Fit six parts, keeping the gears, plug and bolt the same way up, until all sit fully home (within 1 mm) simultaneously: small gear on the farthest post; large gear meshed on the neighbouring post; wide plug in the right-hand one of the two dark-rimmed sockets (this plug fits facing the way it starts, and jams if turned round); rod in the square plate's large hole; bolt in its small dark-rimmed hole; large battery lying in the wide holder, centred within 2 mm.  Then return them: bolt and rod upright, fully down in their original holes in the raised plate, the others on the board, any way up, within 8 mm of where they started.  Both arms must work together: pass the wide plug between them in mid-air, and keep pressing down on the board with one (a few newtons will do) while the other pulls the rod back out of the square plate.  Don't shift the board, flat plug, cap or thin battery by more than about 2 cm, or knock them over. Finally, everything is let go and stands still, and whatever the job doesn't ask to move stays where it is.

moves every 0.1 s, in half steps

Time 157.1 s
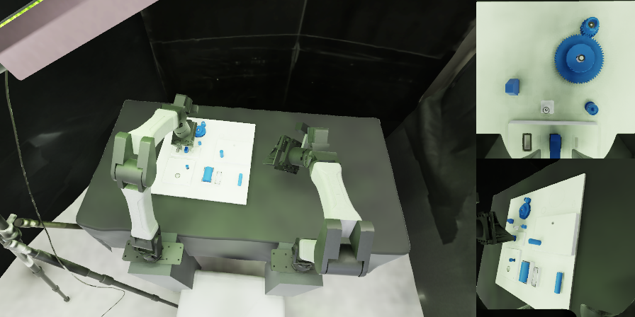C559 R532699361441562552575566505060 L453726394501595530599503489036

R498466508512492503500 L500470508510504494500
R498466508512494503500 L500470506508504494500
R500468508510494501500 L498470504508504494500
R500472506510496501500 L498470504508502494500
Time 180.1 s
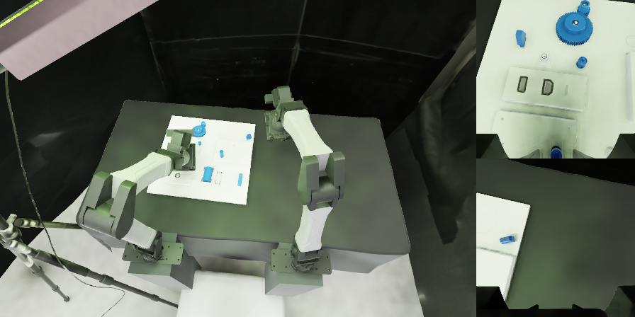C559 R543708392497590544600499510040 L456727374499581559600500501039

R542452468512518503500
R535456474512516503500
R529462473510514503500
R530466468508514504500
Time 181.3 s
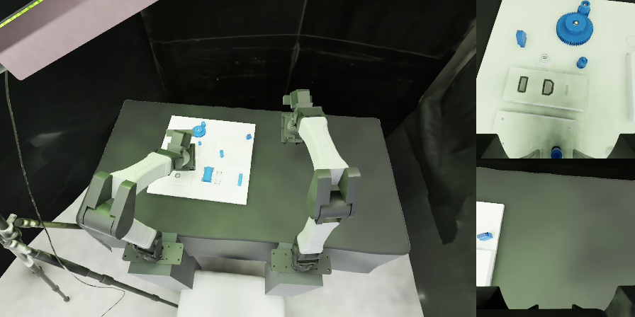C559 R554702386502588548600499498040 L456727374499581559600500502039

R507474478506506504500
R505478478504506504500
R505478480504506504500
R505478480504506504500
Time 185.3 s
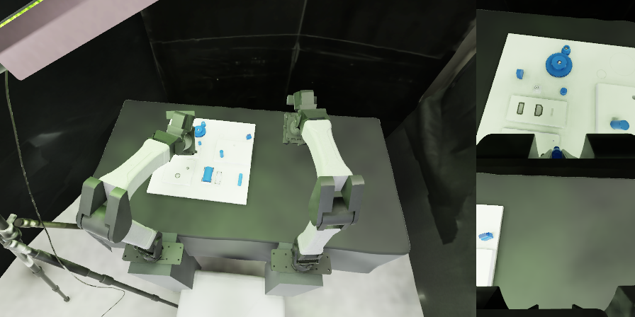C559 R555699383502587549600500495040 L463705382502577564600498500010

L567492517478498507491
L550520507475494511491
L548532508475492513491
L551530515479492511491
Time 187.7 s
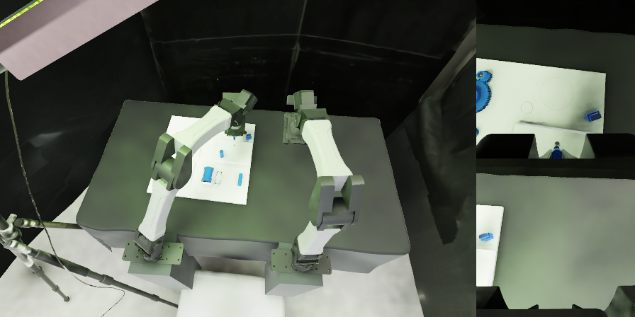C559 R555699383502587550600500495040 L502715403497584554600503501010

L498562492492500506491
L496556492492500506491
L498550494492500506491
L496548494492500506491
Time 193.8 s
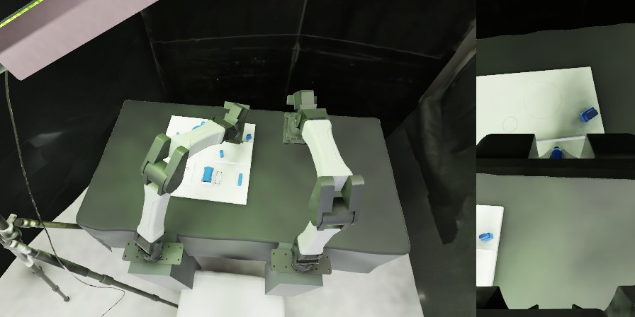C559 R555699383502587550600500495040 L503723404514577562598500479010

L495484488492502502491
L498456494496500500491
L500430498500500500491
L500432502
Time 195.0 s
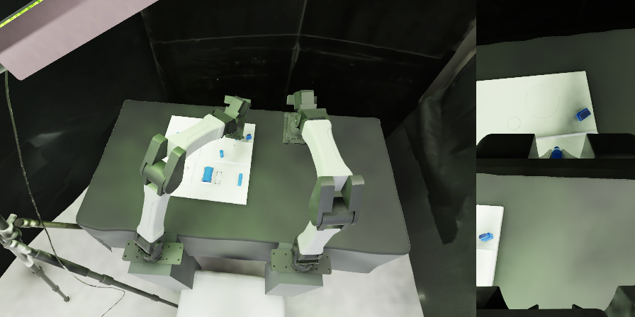C559 R555699383502587550600500495040 L504716404514578561598500478010

L498486500
L498496500
L496504500
L496506500
L498504498
L498504500
L498506500
L498504500
L498504500
L498504498
L498504498
L496508496492488504491
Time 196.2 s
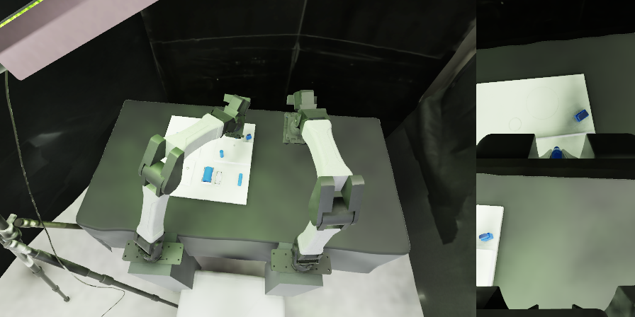C559 R555699383502587550600500495040 L504715404514578561598499478010

L496512490484478509491
L496516490481468511491
L498530490477462513491
L491558482475468513491
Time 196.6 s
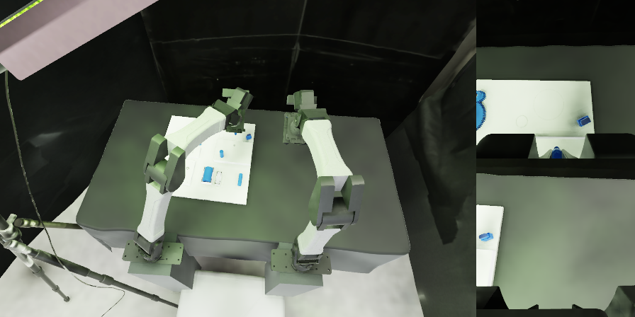C559 R555699383502587550600500495040 L503710406506580560600499491010

L491574474477478515491
L495572472481486513491
L501562482487490511491
L507556488488492509491
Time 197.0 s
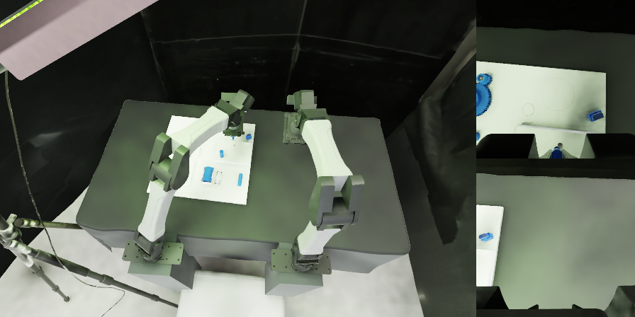C559 R555699383502587550600500495040 L501715403499584554600502499010

L510558492490492508491
L512554491492494506491
L514544493494496506491
L514534495496498504491
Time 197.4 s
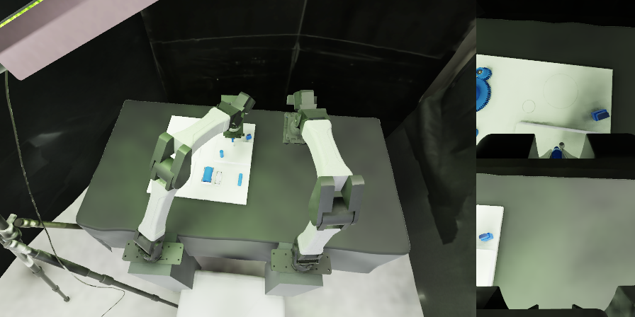C559 R555699383502587550600500495040 L500718402496585552600504501010

L512534495496498504491
L512534495496498504491
L512534495496500506491
L512532497496500504491
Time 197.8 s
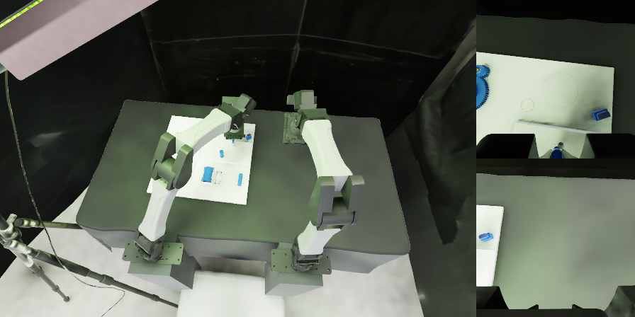C559 R555699383502587550600500495040 L501720402495586551600505501010

L510522499
L504504504
L500490506
L500486508
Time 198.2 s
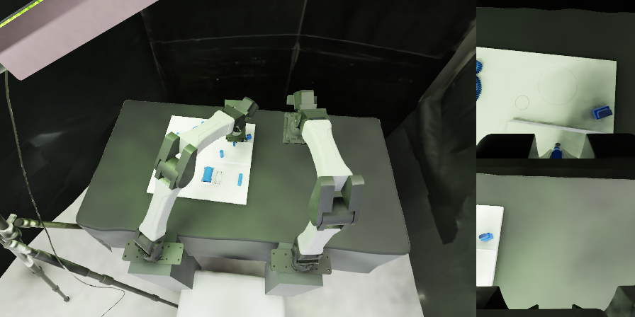C559 R555699383502587550600500495040 L502723401494586550600506501010

L500490504
L498492502
L498496502
L498496502
L498496500
L500496500
hold
hold
L500496500
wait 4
L500502500498500500491
L500508498
L500512498498500502491
L500516498
L498516498
L498516498
L498516498
L498516498
L498516498
L498516498
L498516498
L498516498
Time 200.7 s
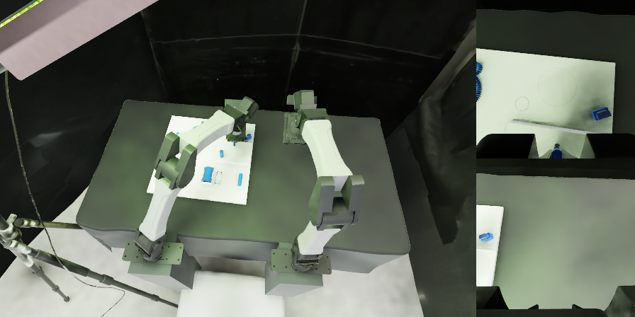C559 R555699383502587550600500495040 L502723401494586550600506501010

L498514500
L498510500
L500508502
L500510500
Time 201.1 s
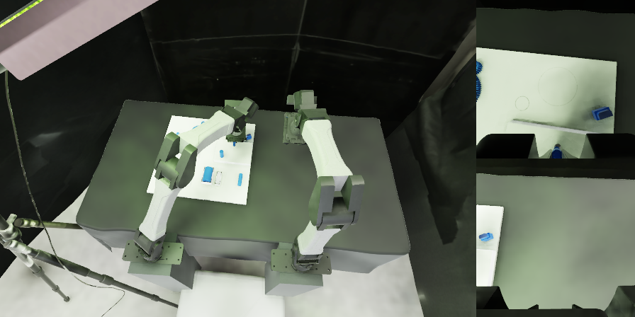C559 R555699383502587550600500495040 L502723401494586551600506501010

L500508500
L500508500
L500508498
L500506498
L498506500
L498506500
L500506498
L500504498
L500504498
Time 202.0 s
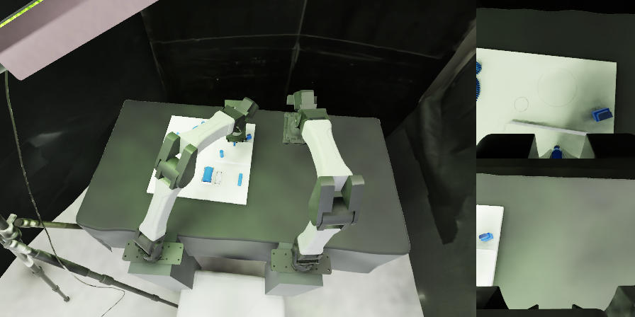C559 R555699383502587550600500495040 L502724402494586551600506501010

L498504498
L498504498
L498504498
L498504498
L498504500498486502491
L498504502500472502491
L496500502500460504491
L496492502502454504491
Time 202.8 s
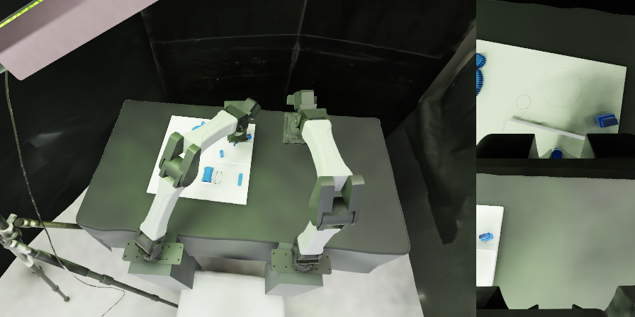C559 R555699383502587550600500495040 L502725402487586549599508513010

L496492502502478502491
L498492504502504498491
L500494504502526496491
L504494502502538494491
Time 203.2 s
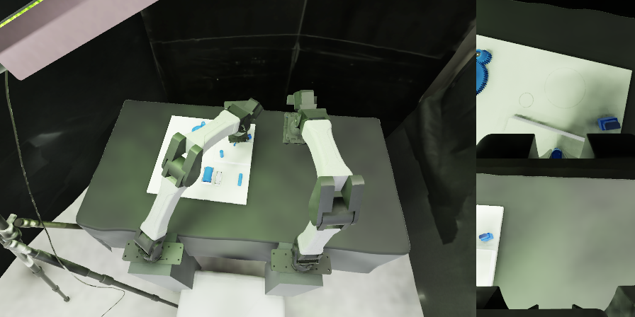C559 R555699383502587550600500495040 L502725402485586550599510514010

L506494502500546492491
L506494502496552492491
L504494502496554490491
L504494502494556490491
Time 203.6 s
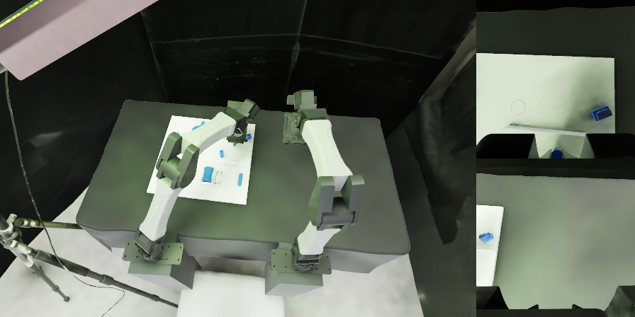C559 R555699383502587550600500495040 L502725402496586551599509493010

L504492502496542490491
L504492502496530492491
L502492502498518492491
L502492502500512492491
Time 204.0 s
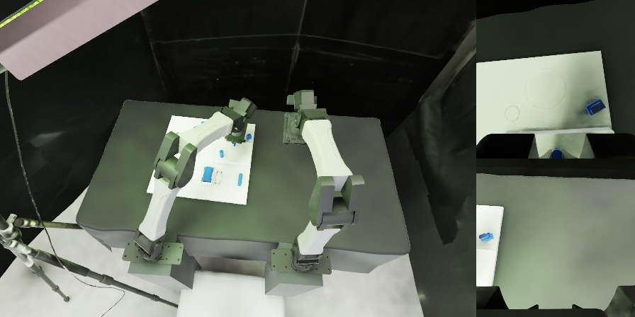C559 R555699383502587550600500495040 L503725402502587549598508481010

L502492502500508492491
L502492502499506490491
L502492502499506490491
L502492502499506490491
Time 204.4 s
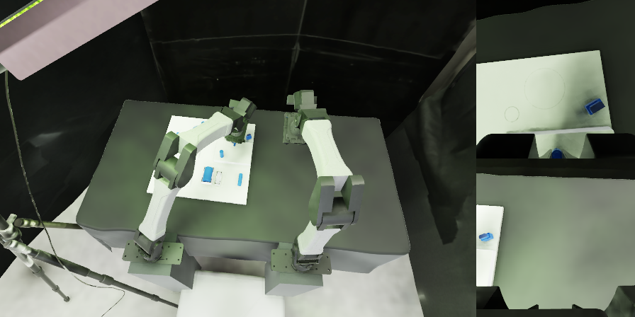C559 R555699383502587550600500495040 L503725402503587549597509479010

L502492502499506490491
L502492502499506490491
L502492502499504490491
L502492502500504492491
L502492502500504492491
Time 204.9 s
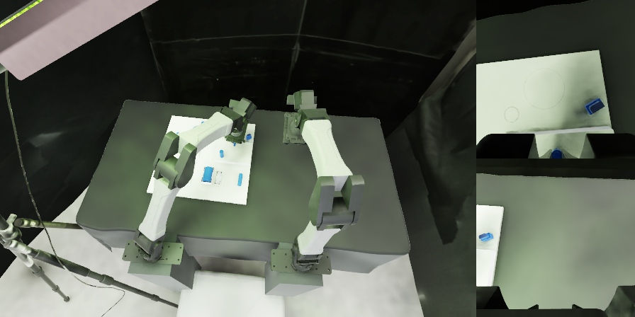C559 R555699383502587550600500495040 L503725402503587549597508479010

L502498500502502492491
L500504498506500494491
L500506498506500496491
L500506498506500494491
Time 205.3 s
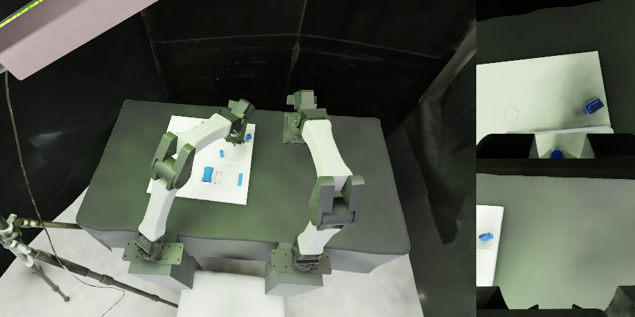C559 R555699383502587550600500495040 L503726402505586551597507479010

L502508496506500492491
L502508496507500490491
L500508496507500488491
L500510496507500488491
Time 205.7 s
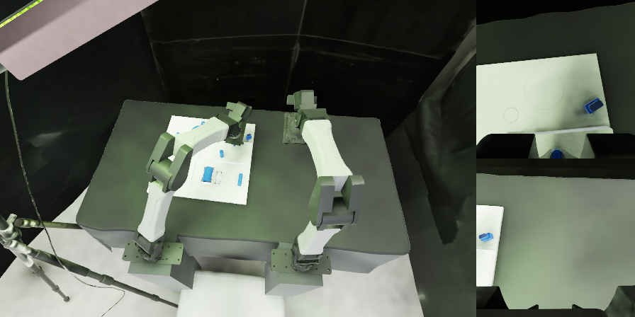C559 R555699383502587550600500495040 L502726402508583556598504479010

L500510496507500488491
L500508498504500492491
L500500498502500494491
hold
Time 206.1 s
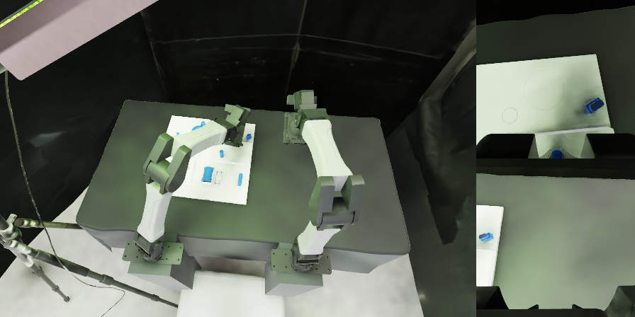C559 R555699383502587550600500495040 L502727402510581558598503479010

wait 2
L500498498500500496540
L500496498500500496540
L500494498500500496539
L506490498500502494517
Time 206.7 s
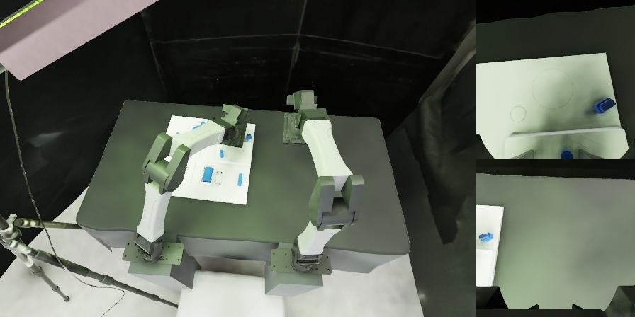C559 R555699383502587550600500495040 L499728402508581558598504481053

L518476499503502490500
L520460501505502488500
L520444501509504486500
L522430501511504483500
L520408497507504490500
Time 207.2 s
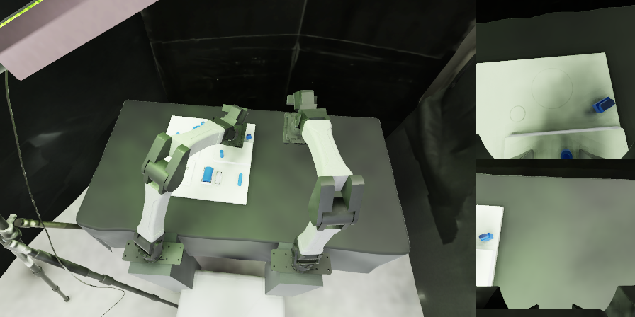C559 R555699383502587550600500495040 L500728402509581557598503480054

L516386495502502496500
L495380472492500498500
L478388453484498499500
L467420434476496501500
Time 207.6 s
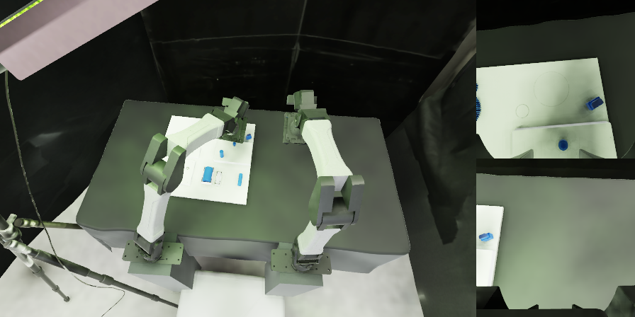C559 R555699383502587550600500495040 L499719399508584553598503480054

L456438416470496502500
L450440416470494500500
L450434422474494497500
L448434419474494497500
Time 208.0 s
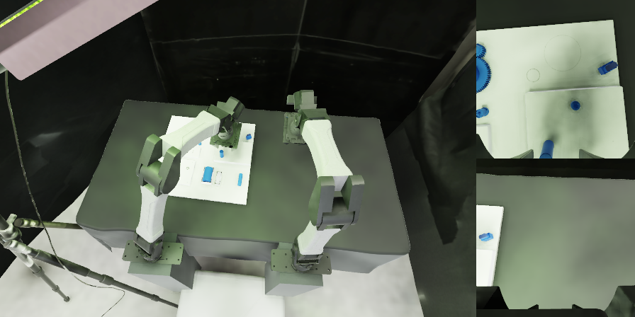C559 R555699383502587550600500495040 L492718389504592538598504482054

L445444411470494498500
L450454412470494498500
L447464411468494500500
L450468412470494498500
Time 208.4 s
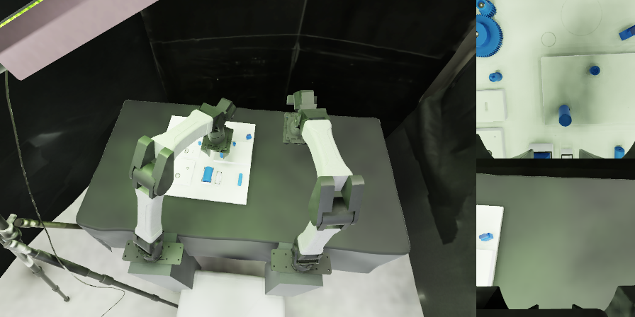C559 R555699383502587550600500495040 L484717378501597522599503484054

L462464430480494497500
L469466437484494497500
L475466449488496495500
L476470453488496495500
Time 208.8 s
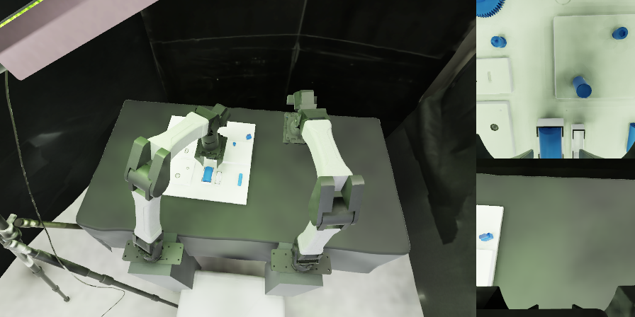C559 R555699383502587550600500495040 L479719369499600510599503486054

L482466467494496494500
L489470481500498494500
L497474486504500494500
L499476490506500494500
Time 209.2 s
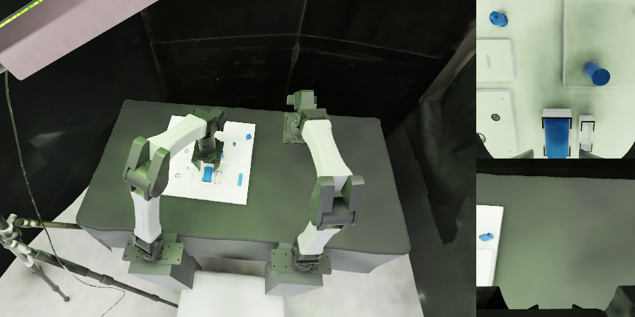C559 R555699383502587550600500495040 L477721366497600504599503487054

L502478498508498492500
L506476506510498492500
L508476510511498489500
L509478512513498489500
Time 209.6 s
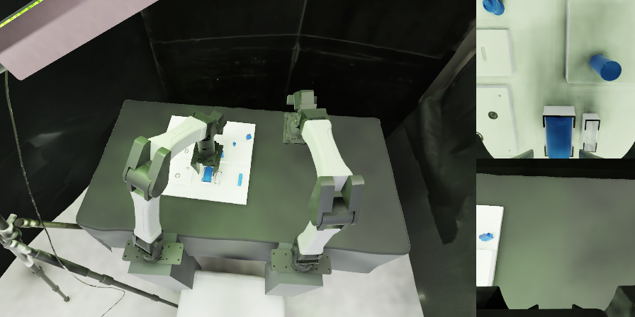C559 R555699383502587550600500495040 L476724363496600501599504487054

L507478512513498489500
L507472514513498489500
L511464517513500489500
L511460519515500489500
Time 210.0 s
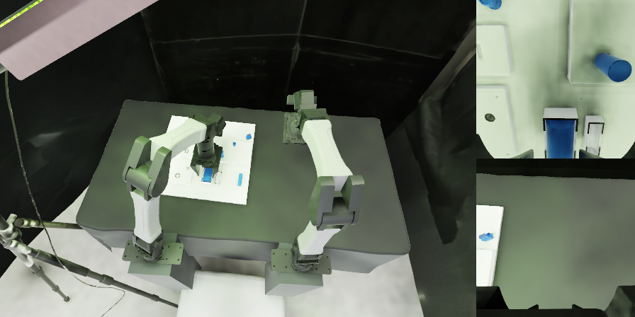C559 R555699383502587550600500495040 L475726363497600501599503487054

L511460517514500491500
L511460517514500491500
L509462516514500491500
L509470514510500494500
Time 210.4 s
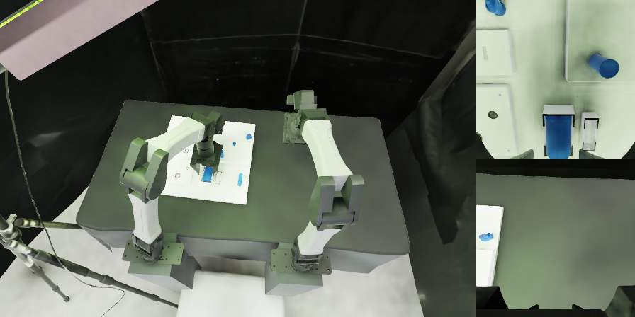C559 R555699383502587550600500495040 L476722363499600504599501487054

L507482512508500496500
L504494510
hold
hold
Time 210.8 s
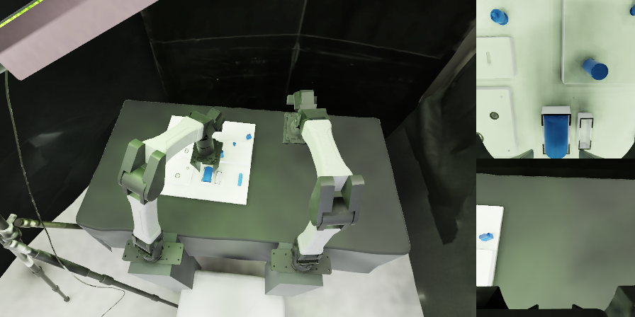C559 R555699383502587550600500495040 L477721365501600507599500487054

hold
L500510502
L500520500
L500526500
L498528496
L494534490
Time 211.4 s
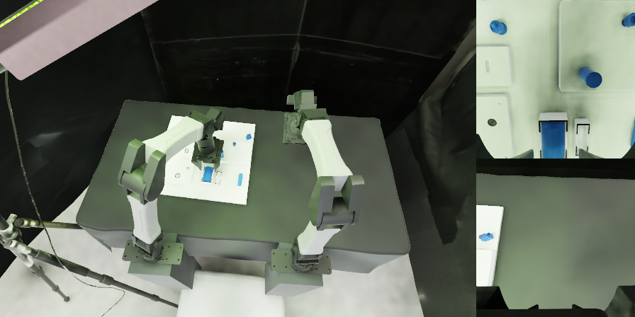C559 R555699383502587550600500495040 L478721367503599510599499487054

L491540486492500502500
L489544485490500504500
L491544484490500504500
L491540484490500504500
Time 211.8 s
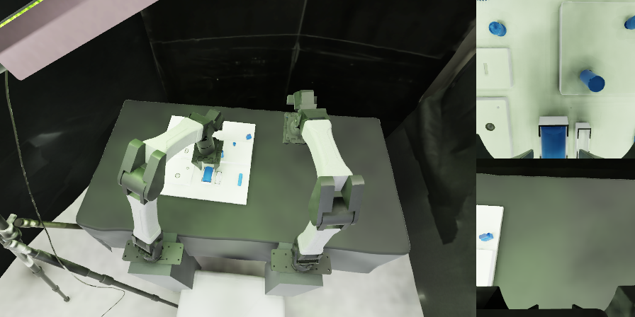C559 R555699383502587550600500495040 L478723367503599511599498488054

L491538482490500504500
L491536480490500506500
L491536478488500507500
L489534479488500507500
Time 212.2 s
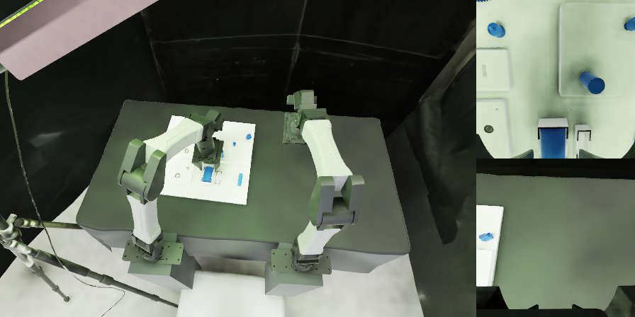C559 R555699383502587550600500495040 L478723368504599512599498488054

L489534479488500507500
L491530480490500506500
L495522488492500504500
L498512494
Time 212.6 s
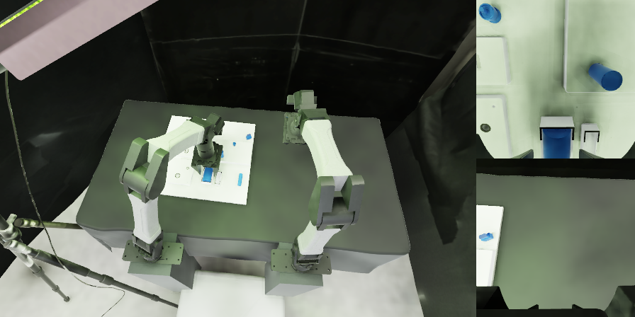C559 R555699383502587550600500495040 L476727365501600507599500488054

hold
hold
hold
L500498500500500500460
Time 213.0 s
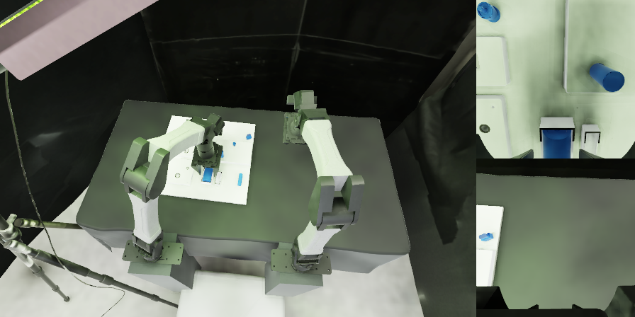C559 R555699383502587550600500495040 L476727365501600507599500488046

L500498500500500500460
L500500500500500500461
L500500500500500500472
L500500500500500500472
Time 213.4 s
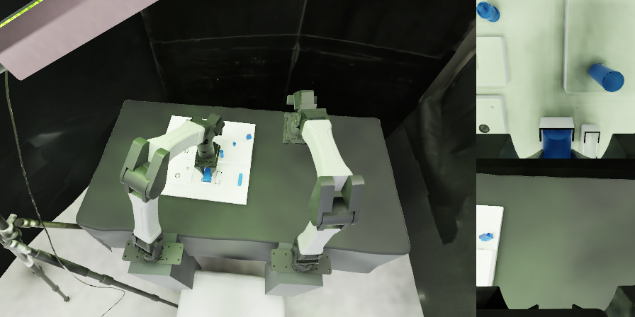C559 R555699383502587550600500495040 L477727365501600507599499488029

L500500500500500500472
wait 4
L502486500
L504474498500502500490
L502464498
L502452498
L502442500
L504438500
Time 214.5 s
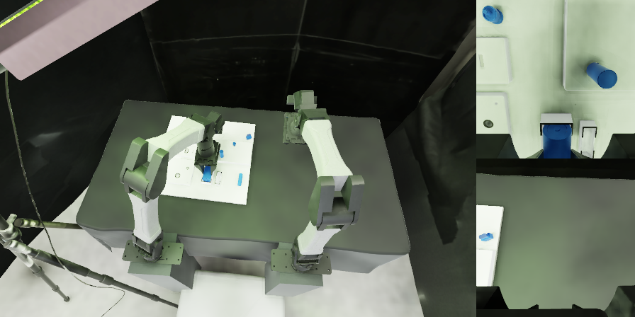C559 R555699383502587550600500495040 L477724365501600506599500488029

L514430497
L526424495
L548436492504500498490
L569454483
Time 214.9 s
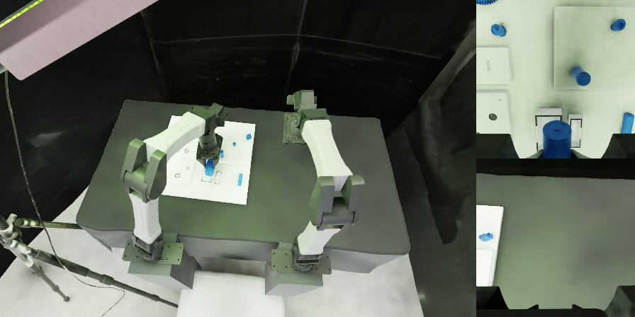C559 R555699383502587550600500495040 L481716367503600509599498488029

L583472476
L587482478498498500490
L577502484
L563514487
